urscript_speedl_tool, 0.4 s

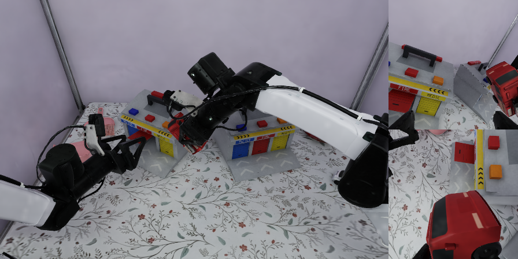R -20 443 516, -51 80 31, 46 -5 89, 46. L -169 458 507, 58 -2 82, 75 -37 -54, 80. Camera 657, -1 64 77, 100 1 0

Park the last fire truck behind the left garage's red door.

speedl(in_tool([0.088, 0.045, 0.052, 0.13, 0.46, 1.31]), a=5) # right
rq_move(251) # right
speedl(in_tool([0.000, -0.001, 0.001, 0.00, 0.01, 0.00]), a=5) # left
rq_move(39) # left
